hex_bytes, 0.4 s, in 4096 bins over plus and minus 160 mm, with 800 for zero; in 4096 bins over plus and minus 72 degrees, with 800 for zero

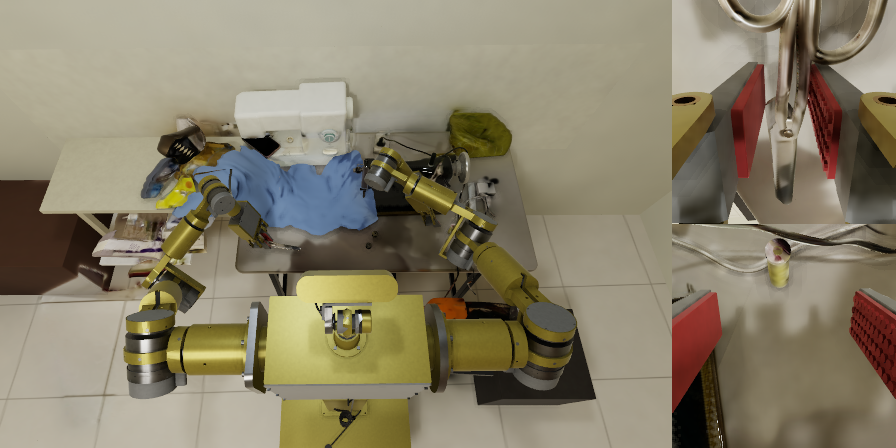R 322 1213 660, 54 84 -8, -14 0 -99, 62. L -252 1289 600, 31 95 -5, 18 0 98, 21. Camera 1335, -1 89 46, 100 1 0

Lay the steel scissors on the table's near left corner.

96B79C9C58049267FC2F98417ED8F98037FE806FFF
